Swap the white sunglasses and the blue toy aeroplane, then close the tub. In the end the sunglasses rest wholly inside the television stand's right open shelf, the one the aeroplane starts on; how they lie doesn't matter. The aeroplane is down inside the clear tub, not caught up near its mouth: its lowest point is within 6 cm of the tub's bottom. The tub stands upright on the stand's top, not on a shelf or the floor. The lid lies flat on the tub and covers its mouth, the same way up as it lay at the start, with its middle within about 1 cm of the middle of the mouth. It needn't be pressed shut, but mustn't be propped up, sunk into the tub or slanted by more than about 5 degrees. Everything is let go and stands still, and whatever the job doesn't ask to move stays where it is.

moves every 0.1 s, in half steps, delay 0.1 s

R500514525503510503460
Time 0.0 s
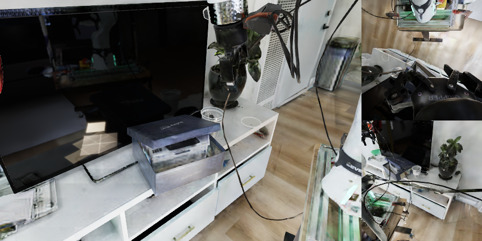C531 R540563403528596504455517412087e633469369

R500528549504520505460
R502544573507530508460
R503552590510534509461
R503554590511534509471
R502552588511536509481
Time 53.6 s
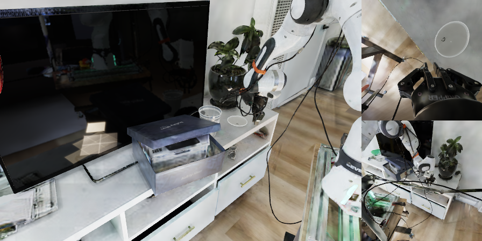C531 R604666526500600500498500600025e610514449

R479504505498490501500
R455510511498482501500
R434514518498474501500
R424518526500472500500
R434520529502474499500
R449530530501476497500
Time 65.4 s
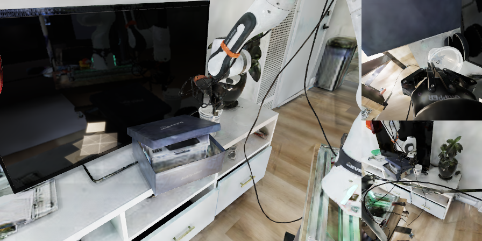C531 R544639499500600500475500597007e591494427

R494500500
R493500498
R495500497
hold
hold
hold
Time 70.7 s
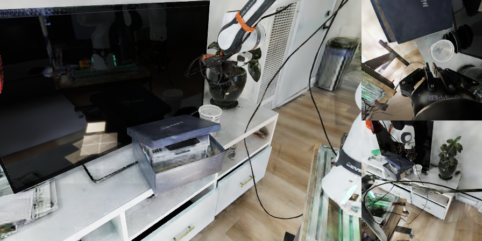C531 R550614493500600500476500597017e602479412

hold
hold
hold
hold
hold
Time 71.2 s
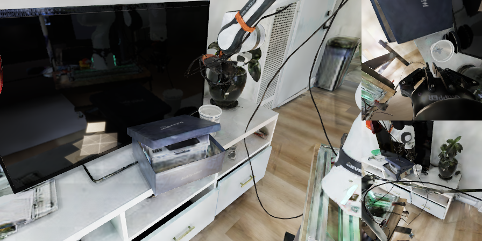C531 R550614493500600500476500597017e602479412

hold
hold
hold
hold
hold
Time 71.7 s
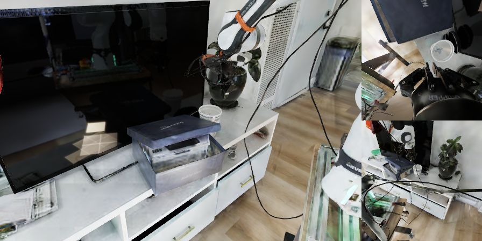C531 R550614493500600500476500597017e602479412

hold
hold
hold
hold
hold
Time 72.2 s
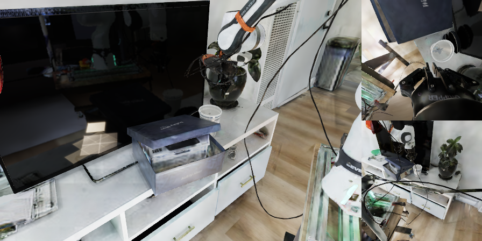C531 R550614493500600500476500597017e602479412

done
